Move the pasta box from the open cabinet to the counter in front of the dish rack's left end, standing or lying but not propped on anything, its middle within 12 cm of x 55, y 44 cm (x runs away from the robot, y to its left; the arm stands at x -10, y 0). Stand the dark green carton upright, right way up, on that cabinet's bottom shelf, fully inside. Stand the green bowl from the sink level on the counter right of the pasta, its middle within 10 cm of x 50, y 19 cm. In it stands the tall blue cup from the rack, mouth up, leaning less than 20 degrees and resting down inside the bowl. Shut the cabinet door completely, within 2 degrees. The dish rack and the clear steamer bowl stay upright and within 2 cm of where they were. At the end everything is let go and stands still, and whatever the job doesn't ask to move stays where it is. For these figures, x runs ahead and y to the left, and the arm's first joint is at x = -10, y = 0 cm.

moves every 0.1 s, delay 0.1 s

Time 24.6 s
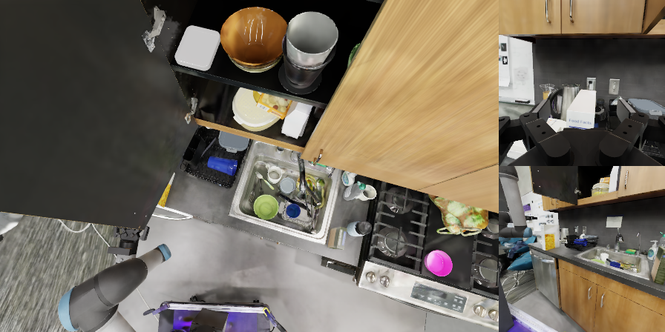C574 R370804285510495599599496490085

R544485534493505494500
R560482541490506494500
R576481543487506494500
R591481540485507494500
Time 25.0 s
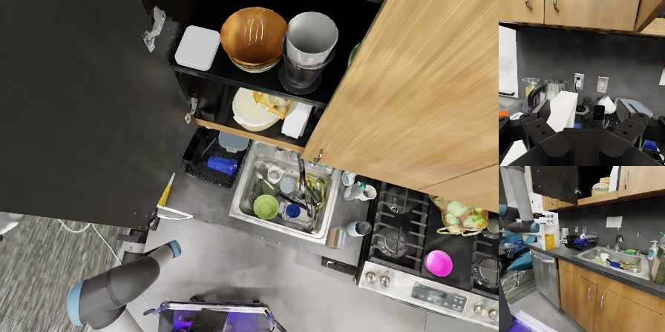C574 R390799298516506598598487485085

R604483533484508495500
R614486521482509497500
R618491507481510500500
R619495491480510503500
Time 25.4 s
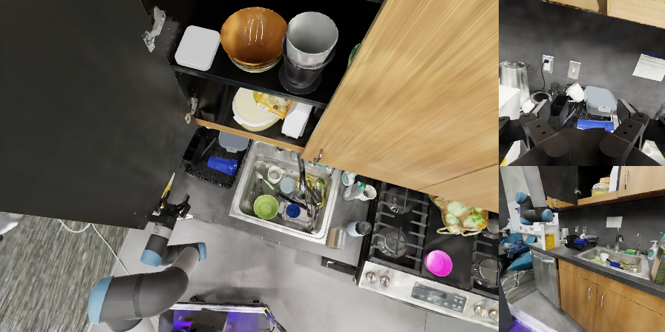C574 R430794307527527592595478478085

R614499476481510506500
R606502462483510509500
R594505452485510511500
R580507446487510513500
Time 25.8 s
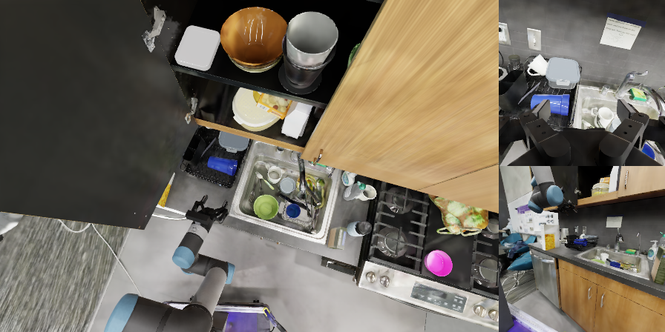C574 R469794295534550579594482471085

R565508444489509514500
R551509446492509514500
R538508451494508512500
R527507459496507510500
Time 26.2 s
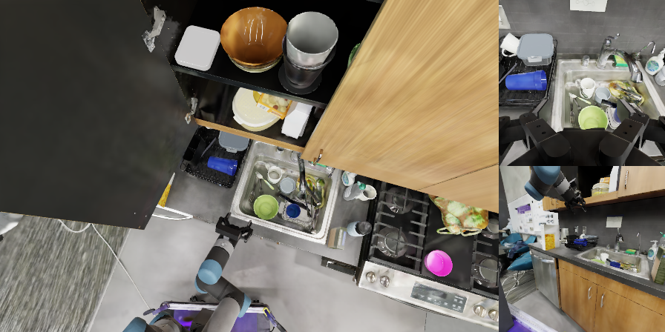C574 R490797275533565569592494462085

R518505469497505508500
R510504481498503505500
R504502492499502502500
R501501498
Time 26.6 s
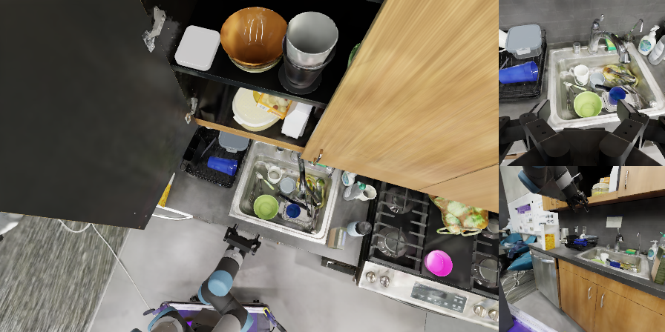C574 R495799267531569566590499457085

hold
hold
hold
R507503502500499501500
R526509508499498501500
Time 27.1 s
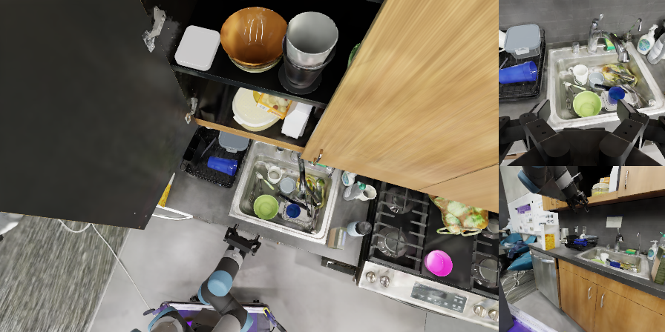C574 R495799267531569566590500457085

R554517514498496501500
R584527517497494501500
R609536512499493502500
R628546500501492502500
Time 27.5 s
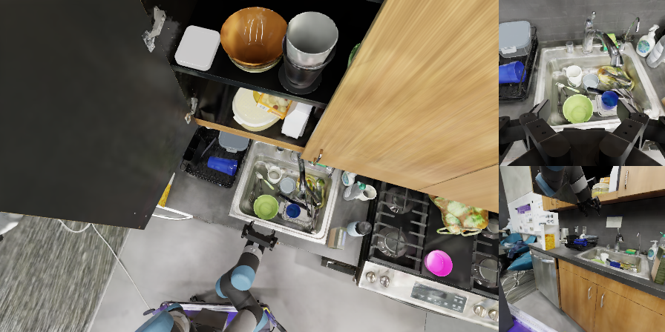C574 R521807272526571566593500463085

R638553483503492501500
R639558465505493499500
R632559450508495498500
R616558439509497497500
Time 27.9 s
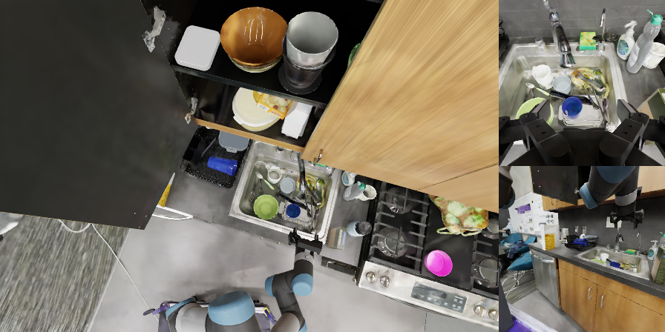C574 R571827262520566572596501472085

R596552437509498497500
R570541445508499497500
R543527463505500498500
R518513483
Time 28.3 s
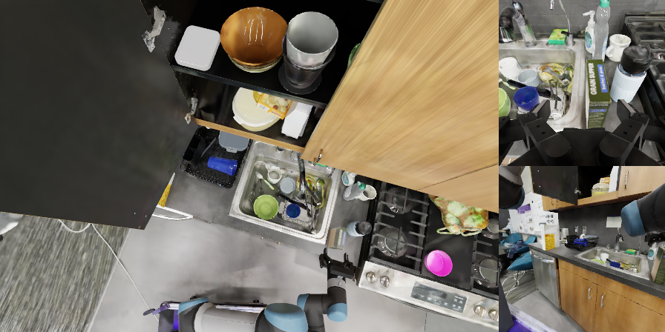C574 R600842242521558579596500474085

R504505495
R500502499
R500502499
R500502500
R500502500
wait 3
R501504503
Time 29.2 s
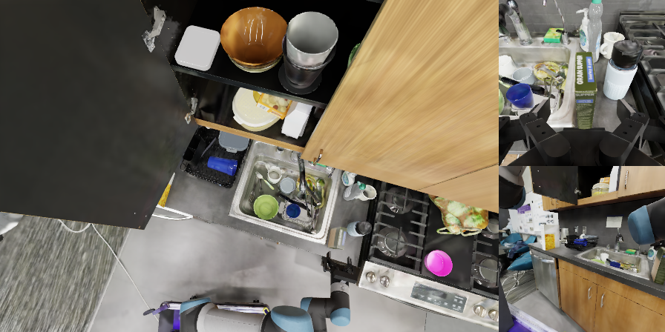C574 R601843241522558579596500473085

R503507507500499500500
R504509510
R504509511
R503509511
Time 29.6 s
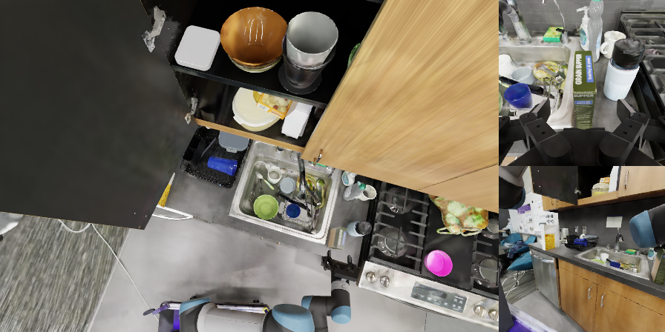C574 R602846243521558579597500474085

R503510511500499500500
R503509512
R503509512
R503509512500499499496
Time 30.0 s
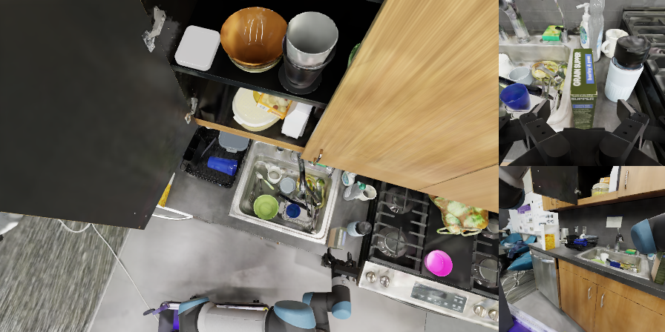C574 R604849247520558579597501475085

R503509512
R503509512500499500491
R502508513500499500495
R502508513500499500489
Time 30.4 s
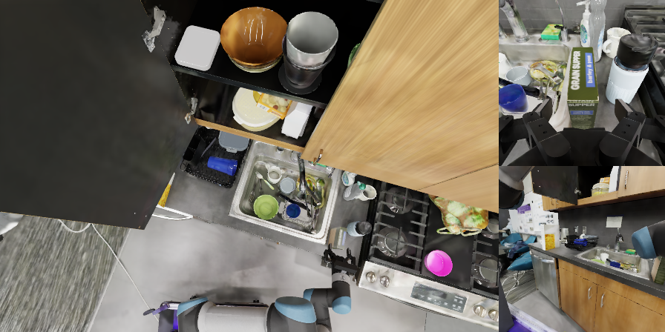C574 R605853251520558579597500476076

R502508513500499499494
R502508512500500500486
R502508512500500500493
R501505508500500500494
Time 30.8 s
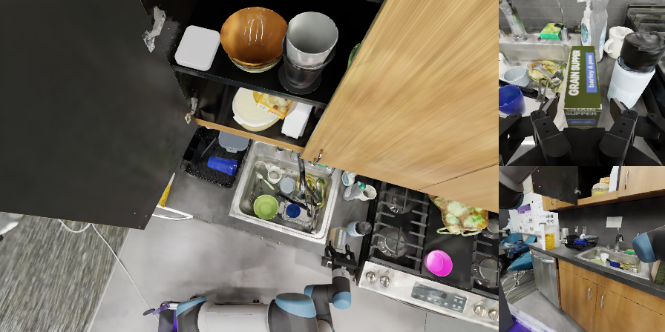C574 R606856255519558579597501476062

R500502504500500499460
R499499501500500499460
R499500501500500500460
R499500501500500500460
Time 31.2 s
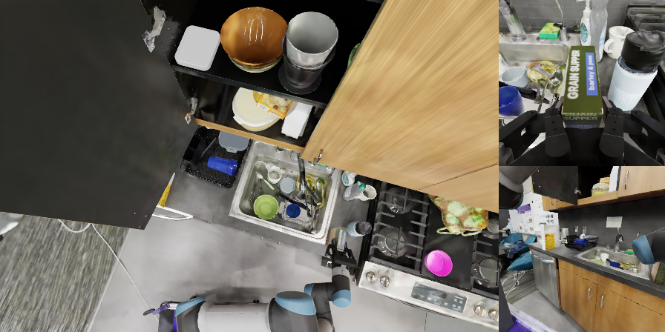C574 R606856256520557579597500476033

R499500501500500500467
R499500501500500500467
R499501501500499500467
hold
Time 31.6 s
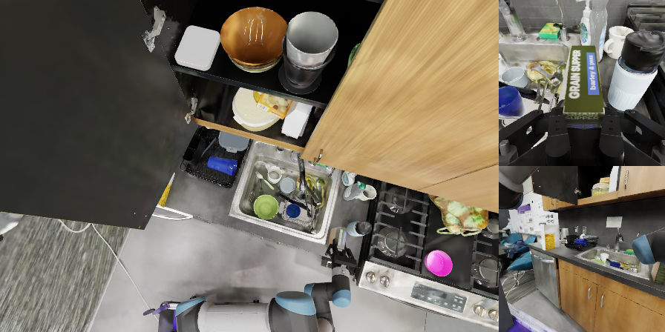C574 R606856256520557579597500476033

hold
hold
hold
R499491499
R499482497
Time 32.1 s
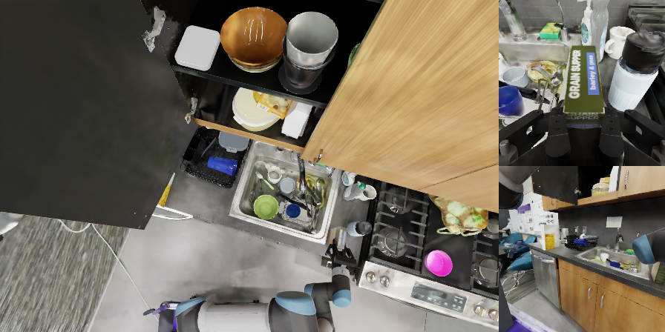C574 R606856256519557580597500477033

R499472495
R500469494
R500477496
R501487498
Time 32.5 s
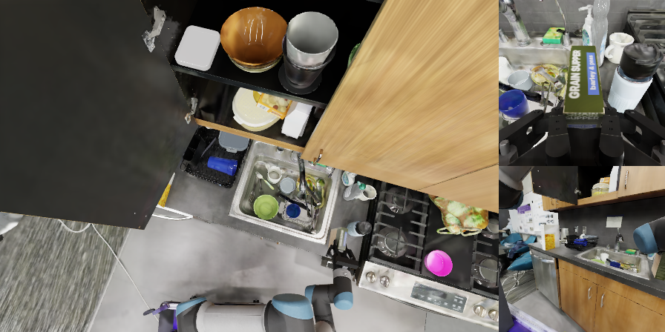C574 R605847254519558579597501477033

R502495499
R502495499
R502495499
R502496499
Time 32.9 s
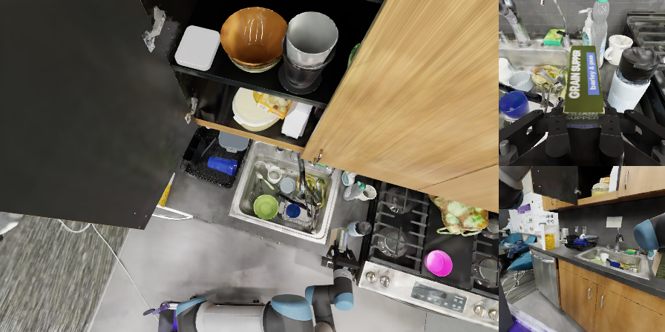C574 R605847254519558580597500477033

R501497499
R501498499
hold
hold
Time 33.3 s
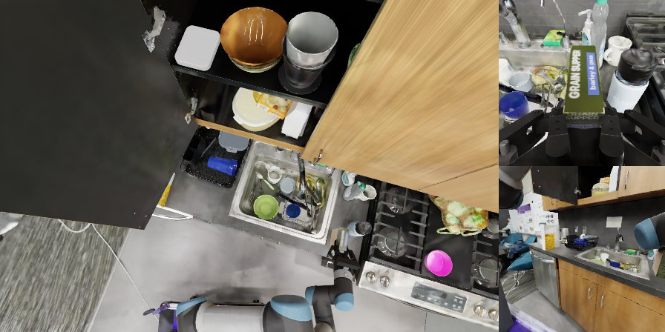C574 R605846254519557580597500477033

hold
R494493503
R487487506
R473476512
R464469516
R456462520
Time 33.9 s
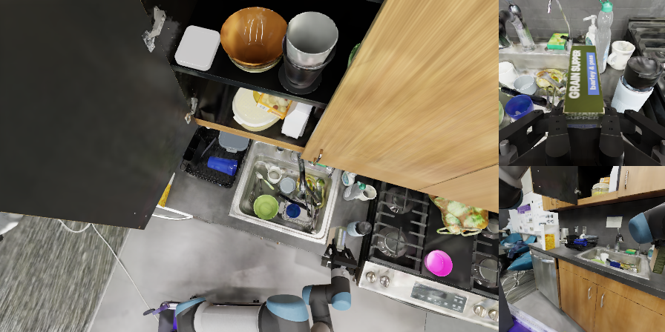C574 R597839257519557580597500476033

R454461520
R453460521
R453460521
R453459522
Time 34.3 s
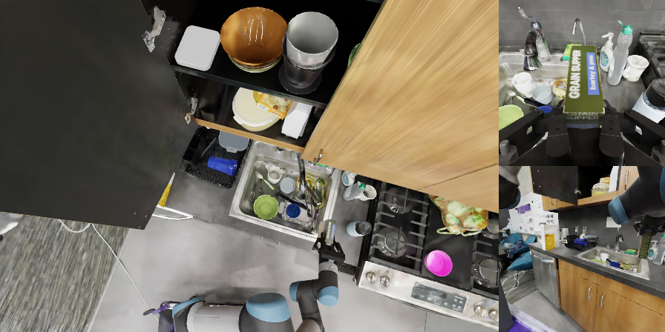C574 R581824264519557580597500476032

R453460521
R453460522
R453460522
R453460523
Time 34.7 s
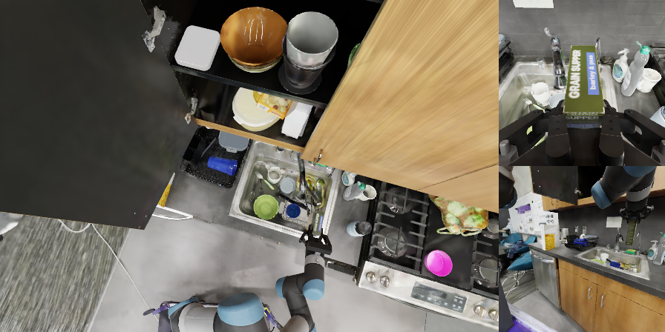C574 R564809272519557580597500476032

R453460523
R454460524
R454460524
R454461524500499501490
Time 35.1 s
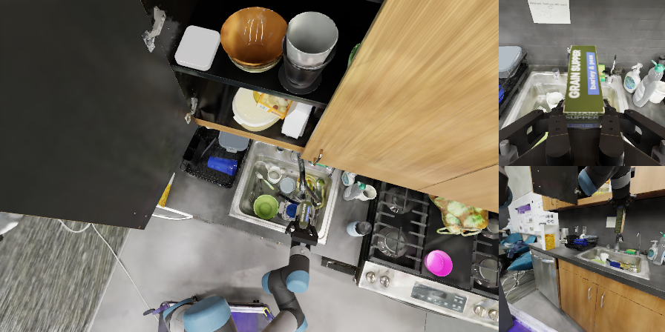C574 R548794281520557580597499476032

R454461524
R454461525
R454461525
R455461526
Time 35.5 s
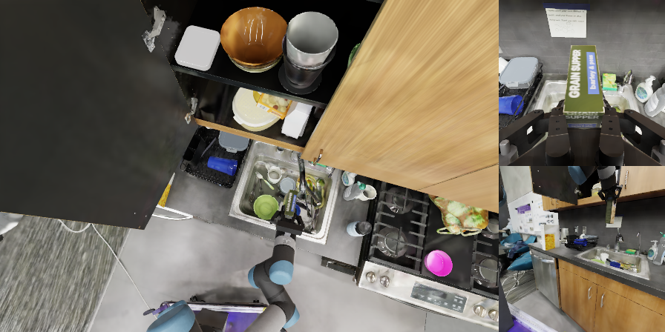C574 R532779289519557580597500477032

R456460526
R456460527
R456460527
R457459528
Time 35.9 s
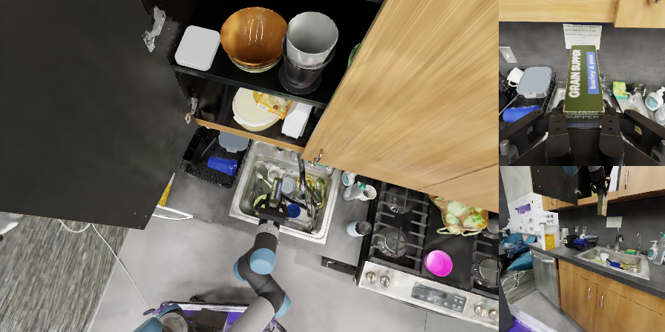C574 R516765299519557580597500477032

R457459528500499500490
R457459528
R457459528
R457459529
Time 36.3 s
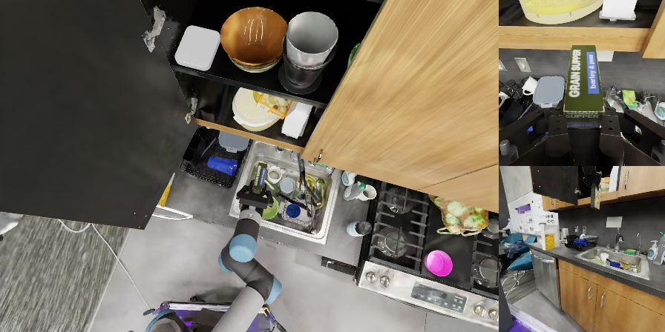C574 R501750309518557580598500478032

R457459529
R457459528
R457459528
R457459528
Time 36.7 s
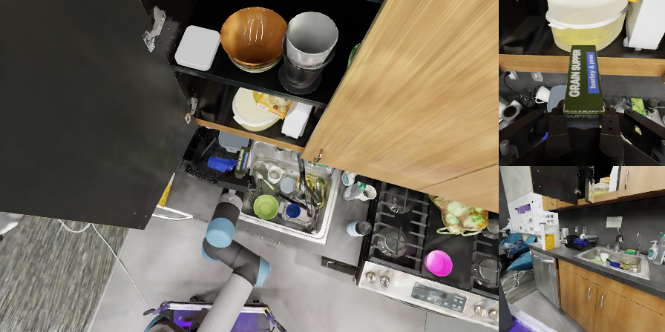C574 R486734319518557580598500478032

R457460529
R457461528
R457462529499499500490
R459465528
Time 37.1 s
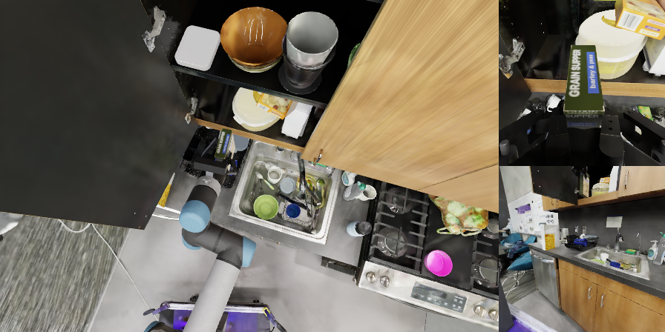C574 R470719329518557580598500478032

R461466527
R469475521
R476482517
R488494510
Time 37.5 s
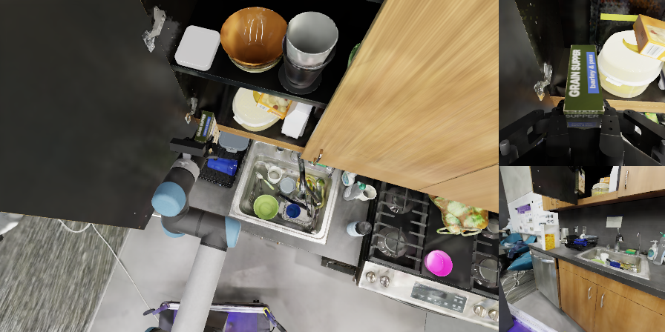C574 R459707336517557580598500479032

R494500505
R499504502
R499504502
R499503502
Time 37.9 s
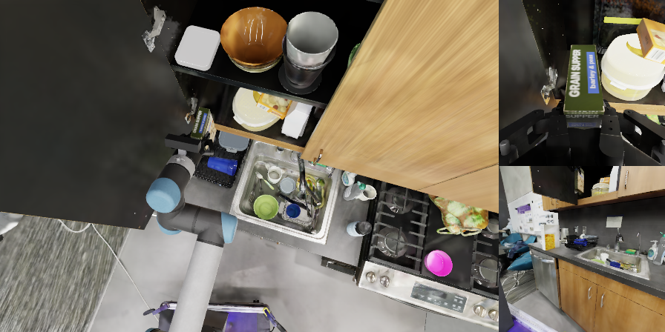C574 R458706337517557580598500479032

R499504502
R499503501
R499502501
hold
